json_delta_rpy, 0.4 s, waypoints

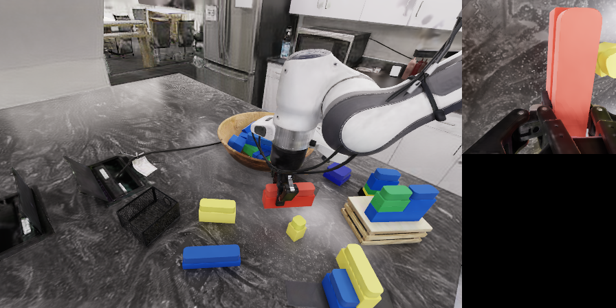R 491 165 77, -2 0 -100, -63 78 1, 32. Camera 386 580 496, 43 -69 -58, -83 -56 5

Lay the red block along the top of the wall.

{"arm": {"position": {"x": -108.3, "y": -49.8, "z": 124.0}, "rotation": {"roll": 0.2, "pitch": -1.2, "yaw": -0.3}, "grip": 0.00}}
